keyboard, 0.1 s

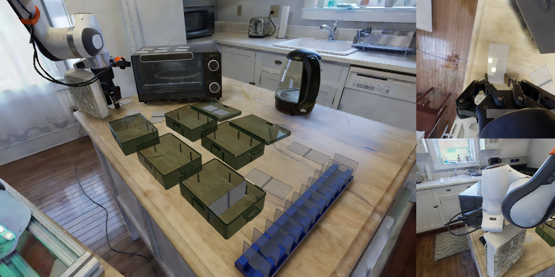R -426 374 872, 2 100 2, 82 0 -57, 51. Camera 384, -2 54 84, 100 4 0

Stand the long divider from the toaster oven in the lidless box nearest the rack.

> x11
